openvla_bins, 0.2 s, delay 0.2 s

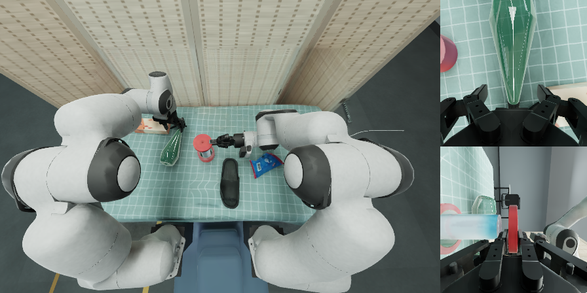R -36 -20 766, -100 7 -2, -1 -38 -92, 15. L -266 -98 868, -4 59 80, -98 -17 7, 80. Camera 876, -1 -38 -92

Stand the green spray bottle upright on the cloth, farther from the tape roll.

128 128 129 128 128 128 1 128 128 128 128 128 128 241
